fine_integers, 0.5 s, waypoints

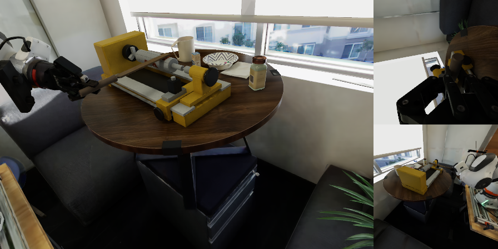R 398 -47 141, 46 -86 -23, 1 27 -96, 20. Camera 218 -588 370, 54 59 -60, 67 -73 -11
39849,-4669,14084,-3922,21698,-16533,1970

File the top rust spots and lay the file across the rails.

45799,-4764,12787,-3919,21708,-16600,10
